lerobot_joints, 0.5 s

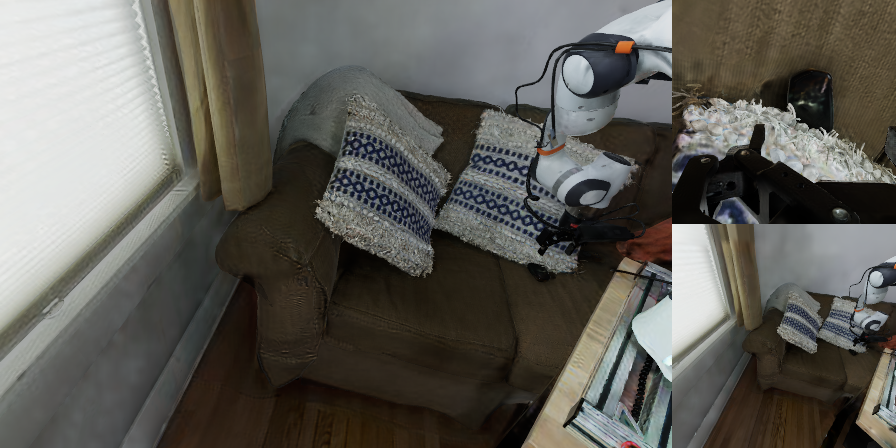R joints -16 65 -29 -115 92 155 -81, 267 -407 239, 4 -3 -100, 63 78 0, 84. Camera 166 685 932, 56 -57 -60, -68 -73 6
{"j1.pos": -16.2, "j2.pos": 64.9, "j3.pos": -29.0, "j4.pos": -115.4, "j5.pos": 91.6, "j6.pos": 154.7, "j7.pos": -81.5, "grip.pos": 100}

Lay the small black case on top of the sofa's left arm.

{"j1.pos": -18.9, "j2.pos": 72.9, "j3.pos": -26.1, "j4.pos": -108.2, "j5.pos": 96.1, "j6.pos": 155.7, "j7.pos": -83.6, "grip.pos": 100}
